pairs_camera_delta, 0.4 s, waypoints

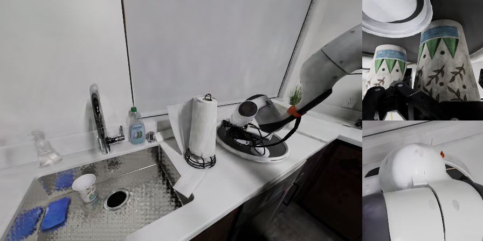R 334 47 860, 17 28 95, -97 -14 21, 88. Camera 473, 5 -91 -42

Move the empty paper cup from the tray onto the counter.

position x=+0 y=+0 z=-1 rotation rx=-0.1 ry=+0.1 rz=-0.1 grip=-10
